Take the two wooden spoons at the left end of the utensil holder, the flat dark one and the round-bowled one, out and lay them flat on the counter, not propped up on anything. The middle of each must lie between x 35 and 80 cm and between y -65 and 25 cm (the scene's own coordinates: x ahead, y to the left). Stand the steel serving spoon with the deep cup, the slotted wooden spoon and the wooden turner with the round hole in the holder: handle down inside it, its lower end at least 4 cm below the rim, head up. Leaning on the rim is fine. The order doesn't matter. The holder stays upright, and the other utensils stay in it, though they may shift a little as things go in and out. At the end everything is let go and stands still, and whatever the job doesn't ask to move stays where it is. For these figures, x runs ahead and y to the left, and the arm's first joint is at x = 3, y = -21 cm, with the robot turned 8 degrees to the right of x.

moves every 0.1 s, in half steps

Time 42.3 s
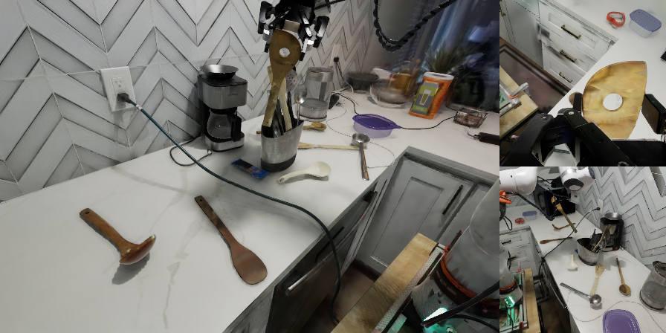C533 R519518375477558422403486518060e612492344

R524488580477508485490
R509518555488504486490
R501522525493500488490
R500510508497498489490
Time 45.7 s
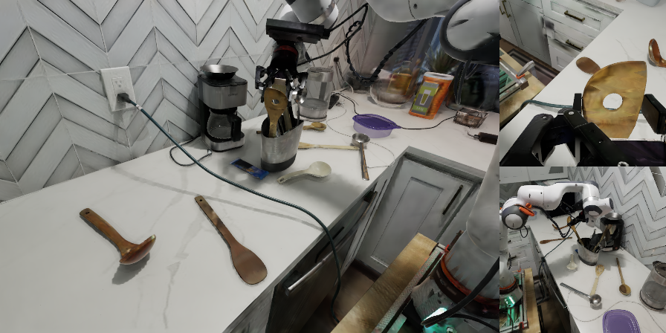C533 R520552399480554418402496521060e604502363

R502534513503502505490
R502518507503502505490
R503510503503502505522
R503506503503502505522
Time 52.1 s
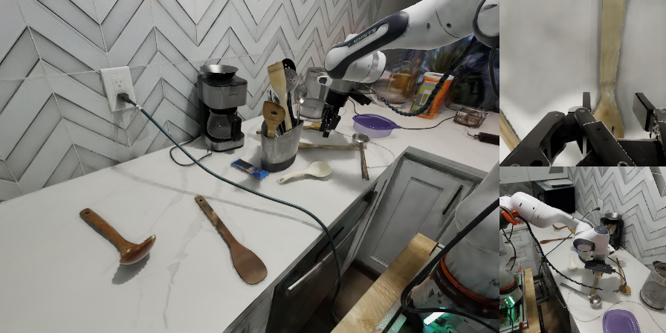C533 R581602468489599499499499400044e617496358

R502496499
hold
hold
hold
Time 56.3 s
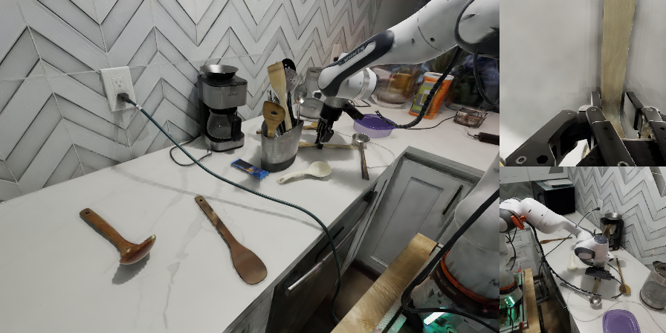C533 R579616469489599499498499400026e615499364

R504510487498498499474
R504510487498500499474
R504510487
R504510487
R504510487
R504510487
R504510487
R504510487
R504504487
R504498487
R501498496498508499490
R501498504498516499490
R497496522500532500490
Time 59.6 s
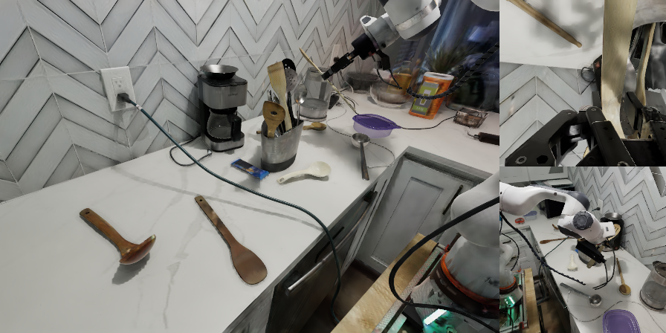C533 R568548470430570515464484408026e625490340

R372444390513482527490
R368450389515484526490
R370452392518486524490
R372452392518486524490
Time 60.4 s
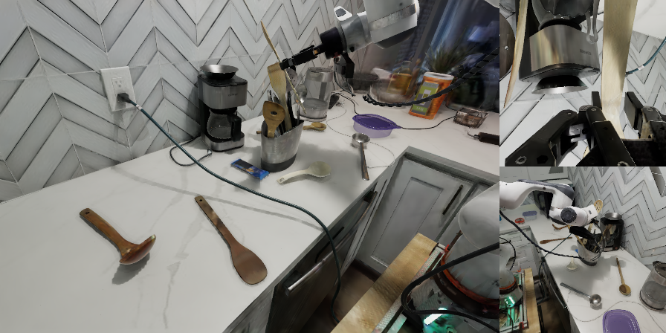C533 R525536441412546510484489402026e625489324

R373450401519486527490
R389462410518486524490
R405476419515488519490
R451500448511492514490
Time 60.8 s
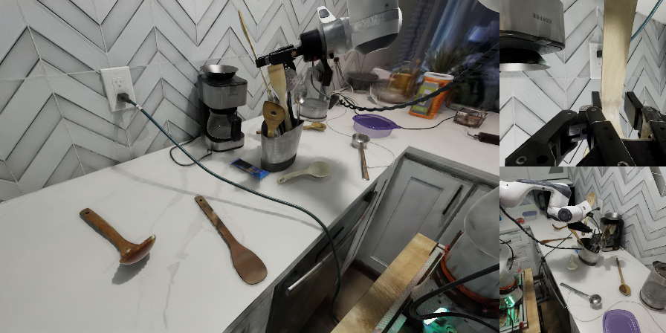C533 R507533429406534507491495401026e625489322

R486518471508494509490
R503512489505496504490
R506500493505498504490
R502486494
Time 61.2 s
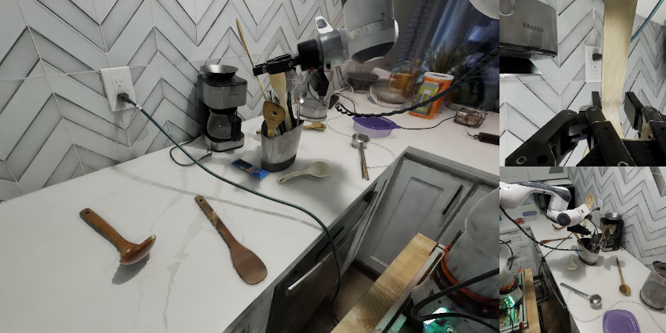C533 R506538427406533506492496400026e625489322

R499480496
R499478496
R499478496
R500478494
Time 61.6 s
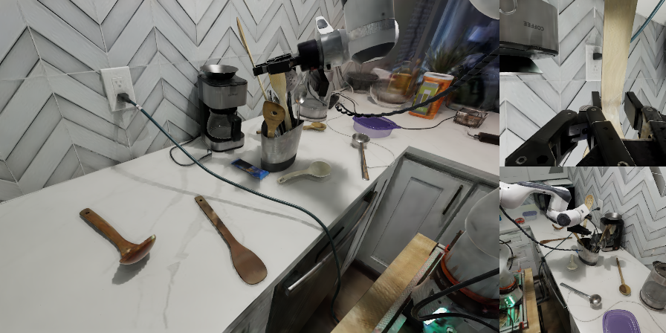C533 R507537427406532507492497400026e625489322

R498480493
R497484495
R497492497
R496498499
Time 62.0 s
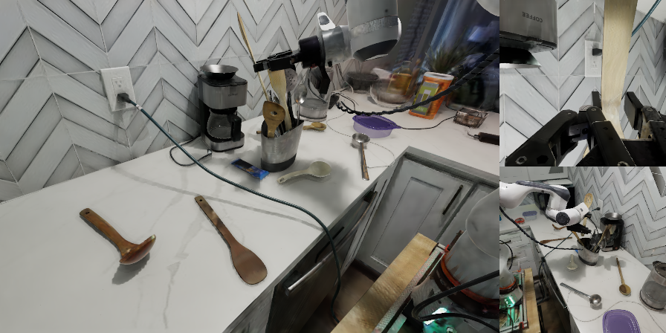C533 R507535426405531507492498400026e626489321

hold
hold
hold
hold
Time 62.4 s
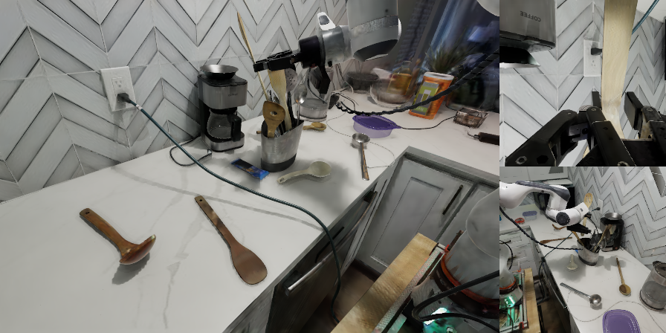C533 R507535426405531506493498400026e626489321

hold
R505522504
R511542503
R522568503
R529588500
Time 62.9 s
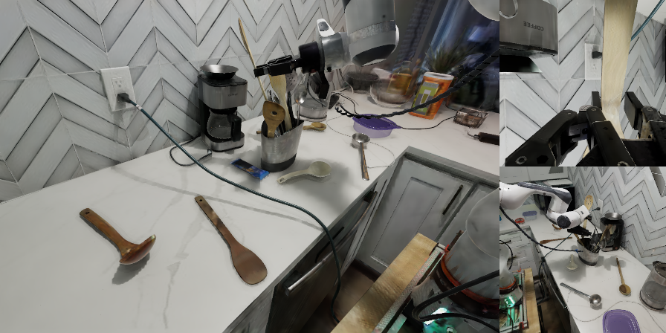C533 R508540427405531506493498400026e625489323

R535600496
R537600495501500496490
R538600493
R538596493
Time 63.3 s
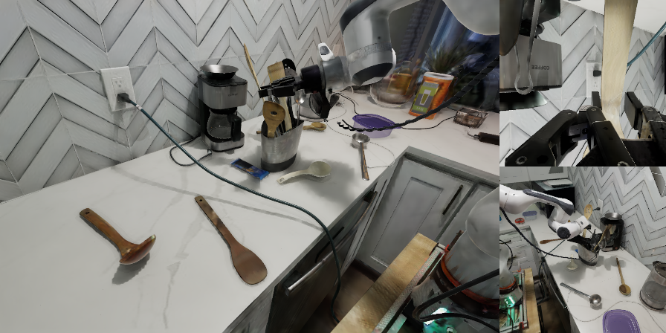C533 R512554428405532506493498400026e624489326

R538592493
R538590493
R531574495
R525556495
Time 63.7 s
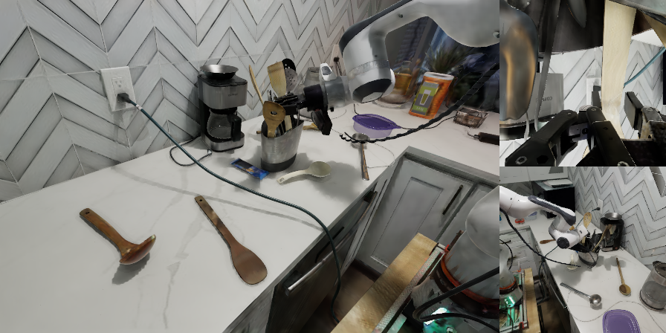C533 R516567428405532506493498400026e623489329

R518532495
R512516493
R512506493501500498522
R512504493501500498522
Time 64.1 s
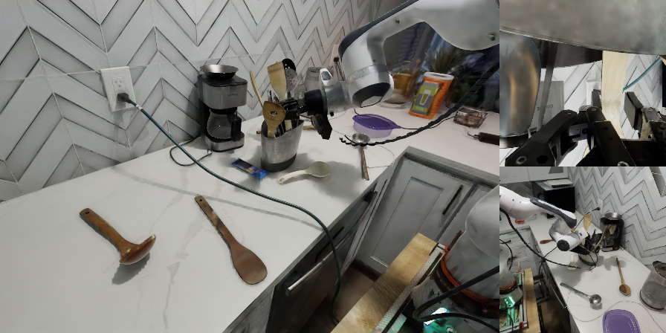C533 R516569428405532506493498400029e622489331

R512504493501500498522
R511504493501500498515
R511504493501500498508
R509504490
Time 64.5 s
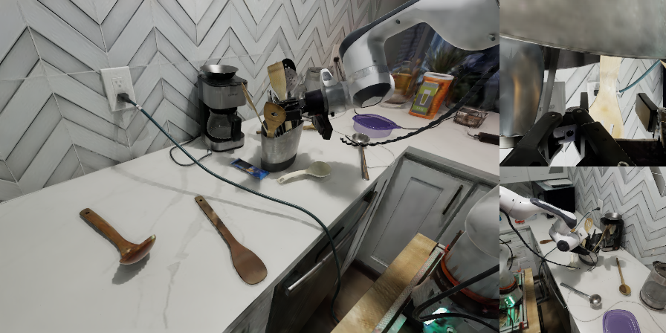C533 R517570428406532506493498400048e623489331

R505502489
R503500490
R500498494
hold
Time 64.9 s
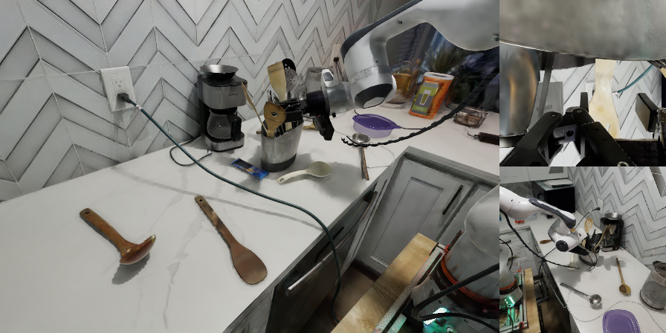C533 R518570427406532506493498400048e623489329

hold
hold
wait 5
R512498502
R525492501
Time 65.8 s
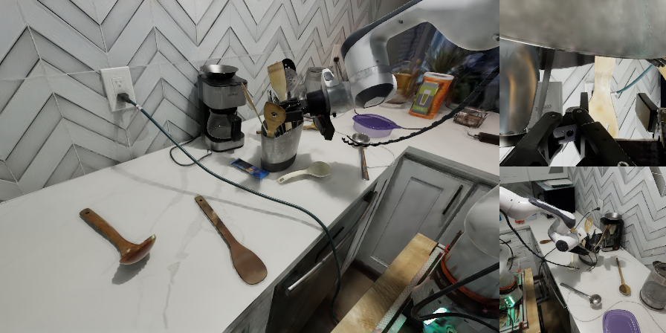C533 R518570427406533506493499400048e623489329

R556482500496502499500
R585468496494504500500
R617468506481518492486
R637472516469532484486
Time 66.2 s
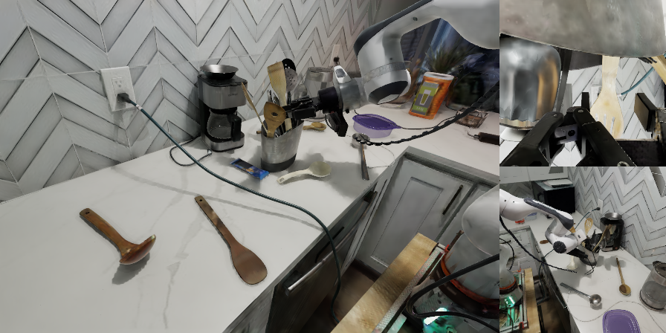C533 R531568430408537509489494401042e626489324

R649484526453546475488
R654494536445558469500
R654504544440564463500
R655510549438568463500
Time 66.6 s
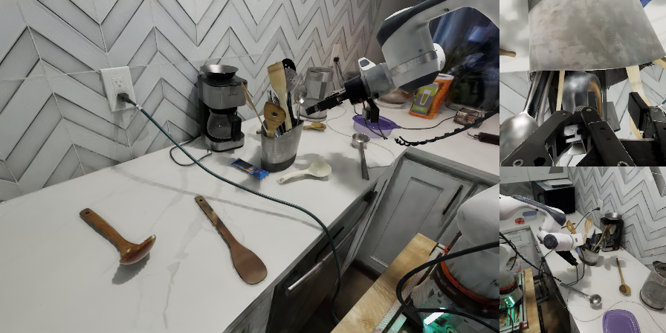C533 R555569436420557519460474412034e629490314

R649520553438570463500
R646528557439570461500
R638538563439570461500
R632544567437570460500
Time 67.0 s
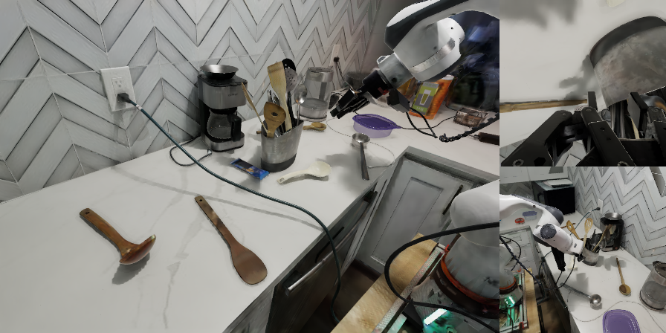C533 R580574442444580523426465443034e626490313

R625556569434568461500
R624566575434568461500
R621578578434568463500
R620584580434568463500
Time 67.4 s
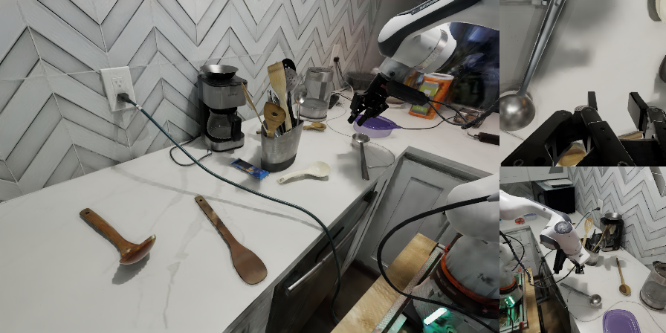C533 R601583449471595510405473484034e623489326

R614586578436566464500
R610584577438564464500
R582566569450552472500
R557550559460540480500
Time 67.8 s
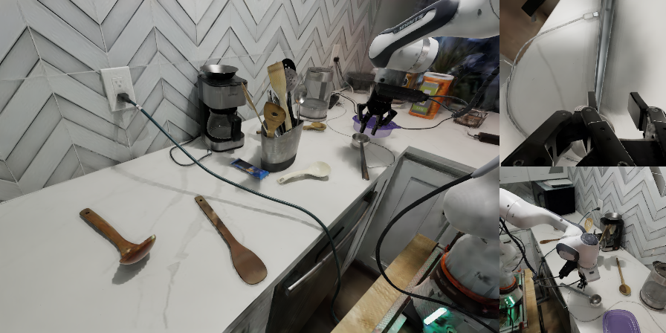C533 R619595456489599489402491518034e625492347

R527528542476524491500
R508510528485514495500
R497498516492508498500
R495492509494504498500
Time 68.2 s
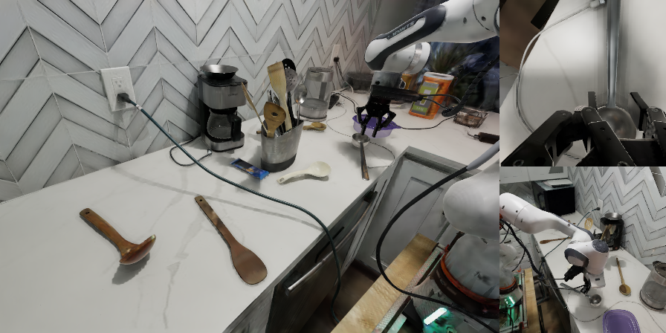C533 R622598460491598484403496526034e627494356

R494494507
R493496504
R492500506
R494504507
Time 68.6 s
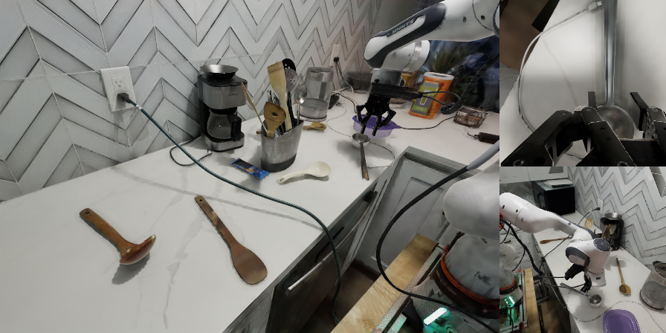C533 R621597460491598482404496526034e627495357

R498506506
R501504502
hold
hold
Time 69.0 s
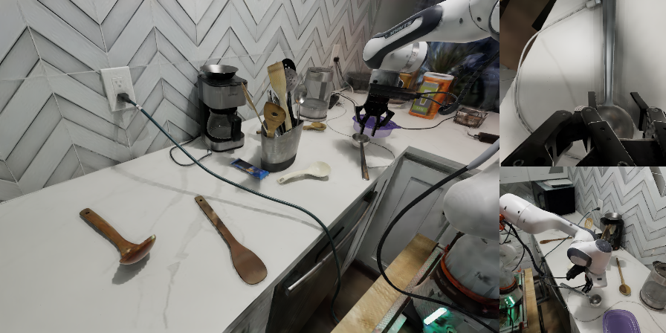C533 R621598461491598481404497527034e627495358

hold
hold
hold
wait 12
R497516495
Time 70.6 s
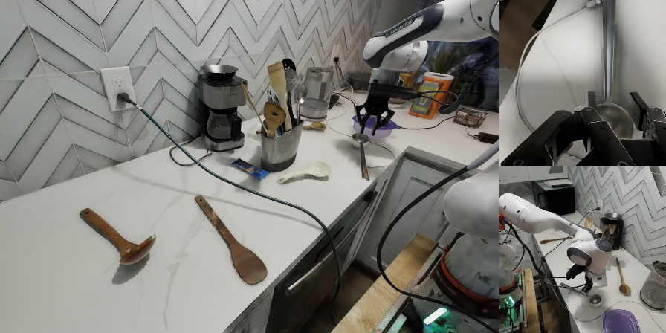C533 R621597461492598481404497527034e627495358

R496530493
R495550490
R492566491
R491572495
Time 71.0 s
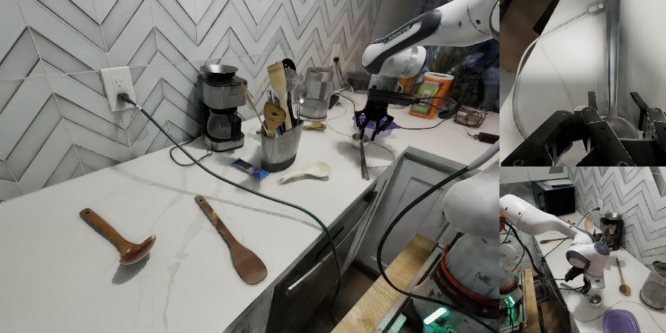C533 R620603458492598480404497527034e627495358

R490572497
R493558502
R494544507
R497528511
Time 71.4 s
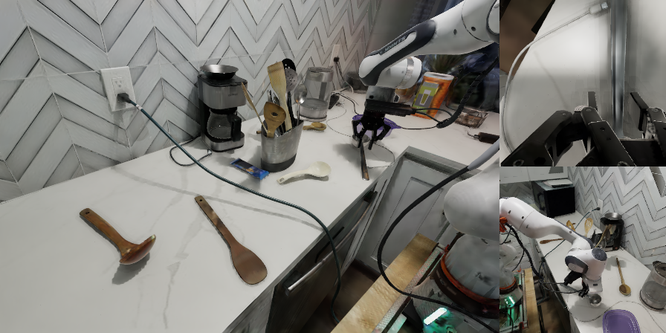C533 R620610456492598480404497526034e627496359

R496518513
R495512515
R495510515
R495510515
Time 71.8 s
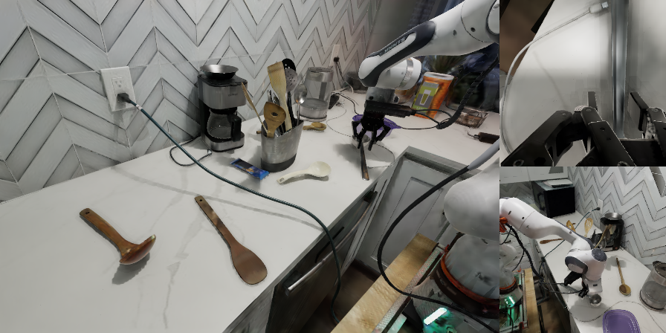C533 R620611456492598480404497526034e627496360

R495510515
R497510511
R498510508
R498506506
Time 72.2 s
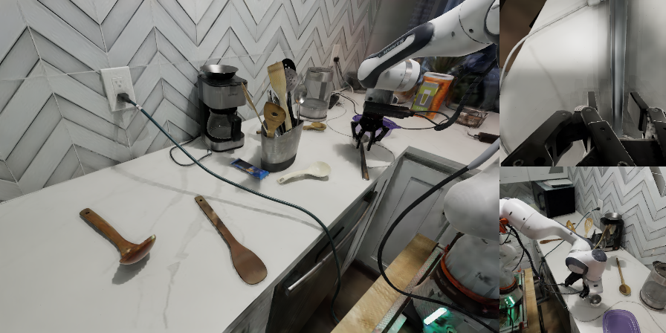C533 R619612457492598481404497526034e627496360

hold
hold
R498496501
R498496501
R498496501
R499496502
R499496502
R499496502
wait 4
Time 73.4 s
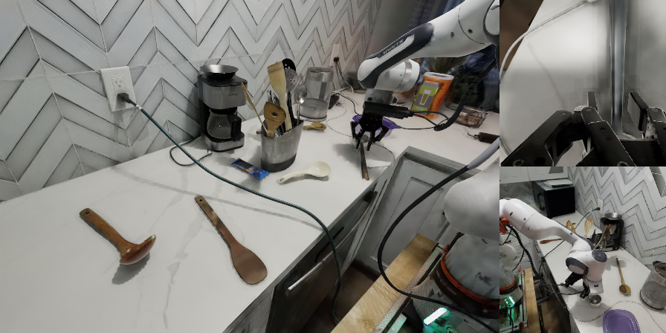C533 R619612458492598482404497526034e627496361

hold
R499500498499500502466
R499500498499500502466
R499500498499500502468
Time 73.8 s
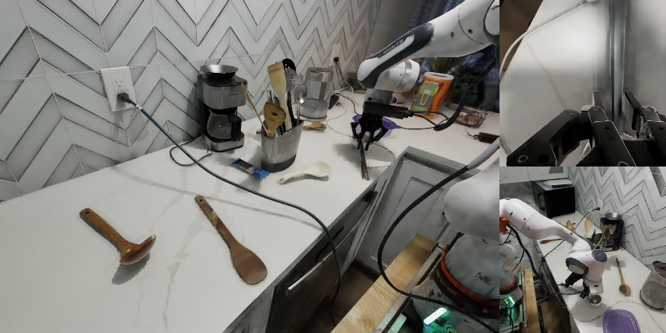C533 R619612458492598482404497527019e627496361

R499500498500500500477
R501500498500500500486
R501500498498500499488
R501500498498500499488
R501500498498500499488
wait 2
